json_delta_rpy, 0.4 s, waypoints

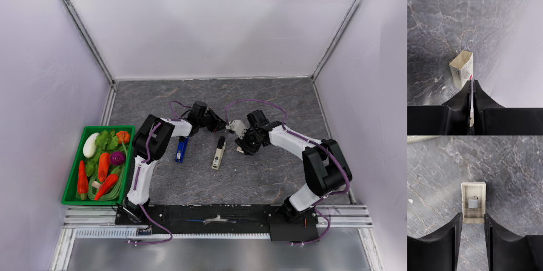R 282 -148 44, 22 39 -89, 88 -48 0, 27. L 421 -64 37, 43 -74 -52, 26 -44 86, 0. Camera -162 16 963, 49 3 -87, 0 -100 -3

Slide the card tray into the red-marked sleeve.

{"right": {"position": {"x": 50.0, "y": 9.9, "z": 14.7}, "rotation": {"roll": 0.5, "pitch": -1.3, "yaw": -12.3}, "grip": 0.31}, "left": {"position": {"x": 1.9, "y": -4.4, "z": 5.5}, "rotation": {"roll": -0.8, "pitch": -0.8, "yaw": 0.0}}}
